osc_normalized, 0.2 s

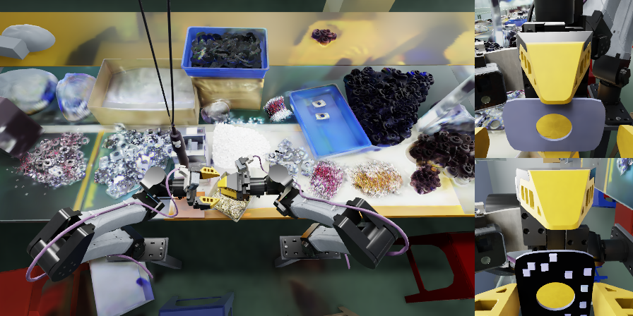R 158 0 208, 0 100 -1, -1 -1 -100, 41. L 159 19 206, 1 -100 -1, -100 -1 1, 76. Camera -123 -38 952, 46 -1 -89, -1 -100 1

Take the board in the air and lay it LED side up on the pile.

[0.022, -0.158, -0.002, -0.042, -0.003, -0.006, 0.38, 0.000, 0.060, 0.001, 0.009, 0.000, 0.003, -0.64]
